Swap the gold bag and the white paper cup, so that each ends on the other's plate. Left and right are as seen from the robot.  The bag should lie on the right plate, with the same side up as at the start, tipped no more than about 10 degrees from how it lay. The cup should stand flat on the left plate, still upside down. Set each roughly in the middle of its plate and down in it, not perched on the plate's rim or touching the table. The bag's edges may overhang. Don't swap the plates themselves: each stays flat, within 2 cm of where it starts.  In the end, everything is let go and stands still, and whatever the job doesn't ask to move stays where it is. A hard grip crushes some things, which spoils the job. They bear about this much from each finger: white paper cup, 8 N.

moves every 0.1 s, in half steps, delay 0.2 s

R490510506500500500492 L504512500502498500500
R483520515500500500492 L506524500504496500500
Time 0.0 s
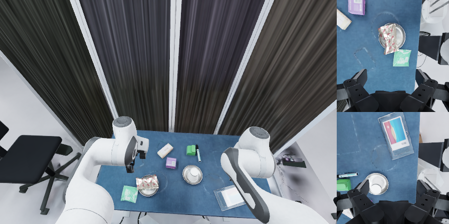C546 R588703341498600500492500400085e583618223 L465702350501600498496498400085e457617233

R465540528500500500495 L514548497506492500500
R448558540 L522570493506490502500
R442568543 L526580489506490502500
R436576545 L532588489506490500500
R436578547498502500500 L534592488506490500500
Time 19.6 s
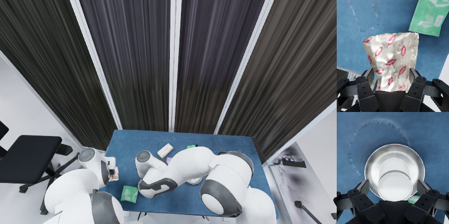C546 R478765350500600501492501400084e555627300 L418745354498599515514516402060e455610264

R512370489
R515376487
R519394487
R521432485
R521466483494498498500
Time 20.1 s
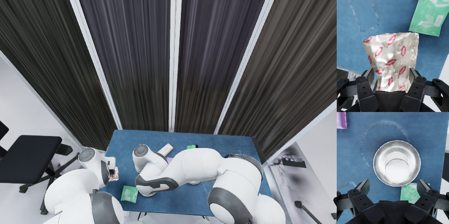C546 R476747351500600503491503400084e558622294 L418745354498599515514516402060e455610264

R519488483492498498500
R519496483492498498500
R519496483492498498500
R517496483492498498500
R515494485494498498500
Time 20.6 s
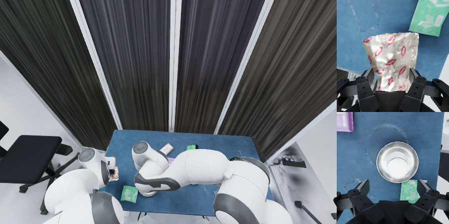C546 R477743351500600502491502400084e560620291 L418745354498599515514516402060e455610264

R512494489
R508492494
R504494496
R502496498
hold
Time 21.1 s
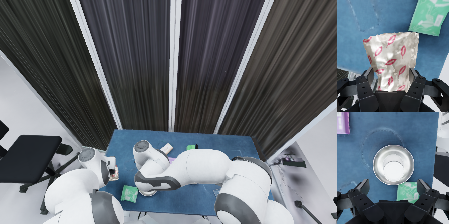C546 R479743349501600499492500400084e561619290 L418745354498599515514516402060e455610264

hold
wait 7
R512502501
R526502501
R554502500 L510500502
R580498496 L522500503
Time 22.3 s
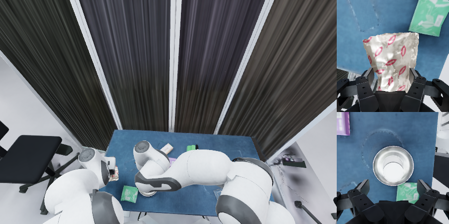C546 R480743348501600499491499400084e562618289 L418745354498599515514516402060e455610264

R582494496 L526500505
R590492496504498504500 L548498508
R594490494506498504500 L567498511
R600492493506498504500 L585496512
R602492493506498504500 L599494513
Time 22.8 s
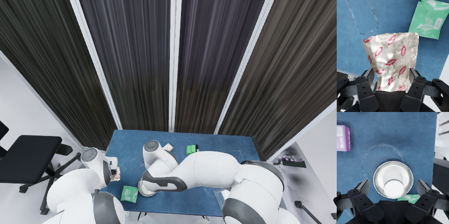C546 R494744348502600497491497400084e566615284 L422746354498599515513515402060e456609264

R600492493506498504500 L605492511
R598492493506498504500 L607490511
R576492494506498502500 L584490508
R574492495508498502500 L584490508
R576492496508498502500 L586492508
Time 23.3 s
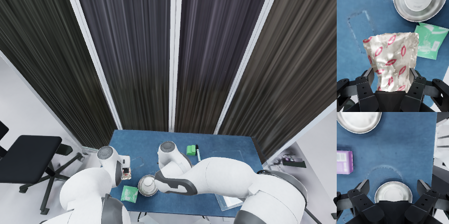C546 R511744347501600497491497400084e572612276 L439746357497599514512515402060e459609263

R584492496506498504500 L599492509
R572492499506498504500 L584494508
R574492499506500504500 L588494508
R576492498506498502500 L590494508502496496500
R584494496506498502500 L599494509502496496500
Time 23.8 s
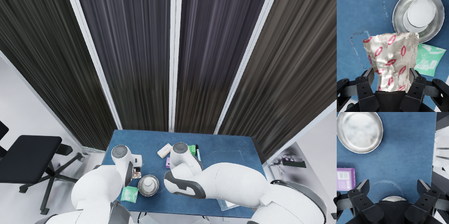C546 R525744346501600497491497400084e575610268 L454746358496599515512515402060e461609263

R570494499506498502500 L585494510502496496500
R572494499506498504500 L587494512500496496500
R576492498506498504500 L591494516500494496500
R584492498506498504500 L601494519500494496500
R570492499508498502500 L589496518498496496500
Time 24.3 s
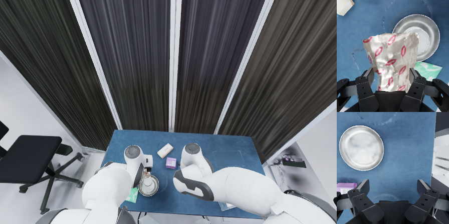C546 R539744345501600497491497400084e578610263 L468746359496599516512516402060e463610263

R572492499508498502500 L593498518498496494500
R574494499508498502500 L597500518496496494500
R584494498506498502500 L605502519496494494500
R572494501506498502500 L591502518496496496500
R574494501506498500500 L595502518494496496500
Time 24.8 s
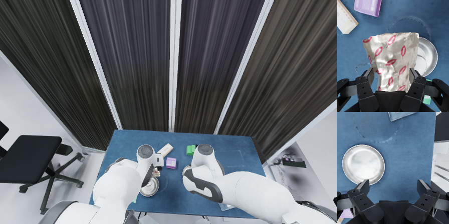C546 R553743344500600497491497400084e581609257 L483745361497598518512518402060e466610265

R578494500506498500500 L597502518494496496500
R586494500506496498500 L605502517494496498500
R574494501508496498500 L589502514494496498500
R578494500508496498500 L591502516494496500500
R582494498506496498500 L593502516494496500500
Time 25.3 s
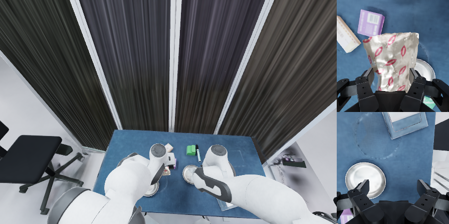C546 R567743344499600497490497401084e583610253 L499745363498598518512518402060e468610270

R590494500506496498500 L603502517494496500500
R576494500506496498500 L587502516492498500500
R578494500506496498500 L591502516492498500500
R582494500506496496500 L593502518492496500500
R590496500506496496500 L603502517494496500500
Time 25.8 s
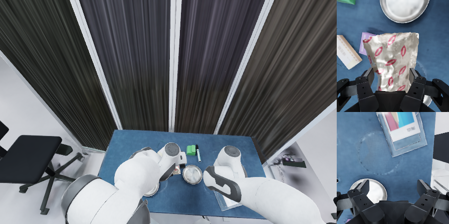C546 R580743343498600498490497401084e585610251 L513745365498598518512518402060e470610277

R576496498506496496500 L589502514494496500500
R576496498506496498500 L593504514494496500500
R578496500506496496500 L595504516494496500500
R586496500504496496500 L603504517494496502500
R574496501504496496500 L589504516494498502500
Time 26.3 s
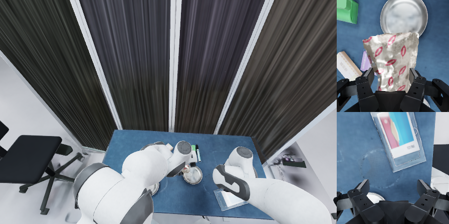C546 R594743342499600498490498401084e586610250 L528745367499598518513518402060e472612285

R560496503504496496500 L587522514494498502500
R550494508504496496500 L583540516494496502500
R547494510504496496500 L587556516494496502500
R539494512504496496500 L569550515494496502500
R529496511504496496500 L553562516494496502500
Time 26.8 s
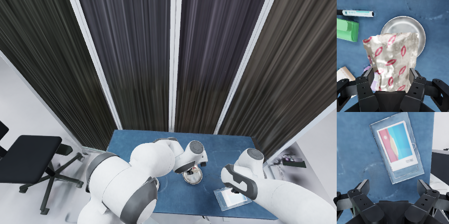C546 R604743341498600498490498401084e586610249 L543748368499598518512518402060e475616295

R521498511504496496500 L535568516494496502500
R515498511504496496500 L527570517496496502500
R515498511504496496500 L525566515
R515498511504496496500 L527556513
R512498509 L525540513
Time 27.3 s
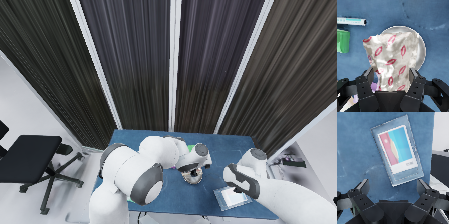C546 R606743341499600499491499400084e587610249 L548759368498599515512516402060e479621306

R508500508 L521530513
R504500506 L517524515
L515524513
L513524513
L513524511
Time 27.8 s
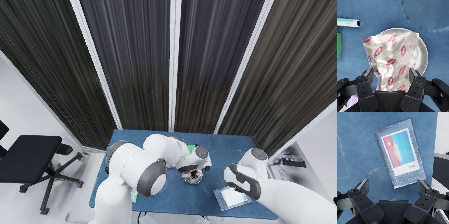C546 R608742342500600501492501400084e587610249 L550765369498599515512515402060e481625311

L513526511
L513522511
L513516511
L513510513
L513506513
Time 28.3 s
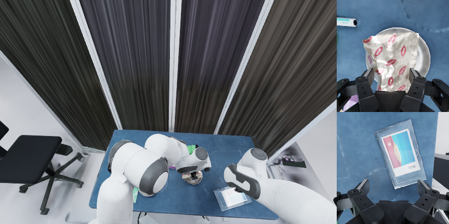C546 R608743342500600500492500400084e587610250 L550768368499599514512515402060e482627313

L513504513
L510504510
L506504506
L502502502
hold
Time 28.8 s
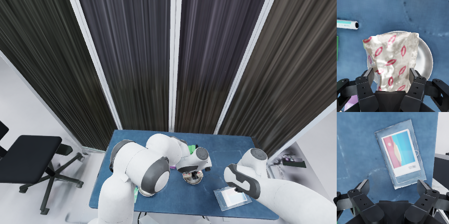C546 R608743342500600500492500400084e587610250 L552769370499599515513515402060e483628314

L496500500
L496498500
L496498500
L496498500
hold
hold
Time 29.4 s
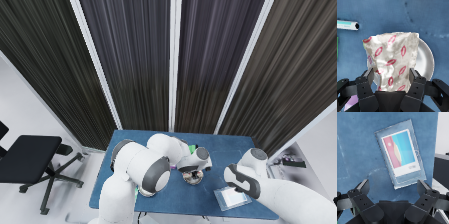C546 R608743342500600500492500400084e587610250 L551769370498599515514515402060e484628315

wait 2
L500504500
L500512502
L500520504
L502530504
L504530504
L506530502
